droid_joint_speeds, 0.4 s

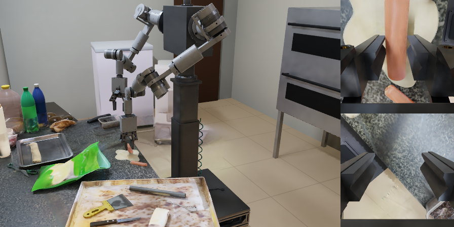R joints 119 -79 -111 -102 30 111 0, 410 -213 219, 8 10 -99, 77 -64 0, 53. L joints 32 102 15 -50 -69 52 0, 418 10 55, 0 -8 -100, -100 0 0, 25. Torso joints 224. Base. Camera 863 1676 890, -37 -86 -34, -92 39 0

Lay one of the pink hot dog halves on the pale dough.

[0.00, 0.00, 0.00, 0.00, 0.00, 0.00, 0.00, 0.26, 0.10, 0.11, 0.04, 0.29, -0.08, -0.11, 0.17, 0.72, 0.000, 0.000, 0.000, 0.000]
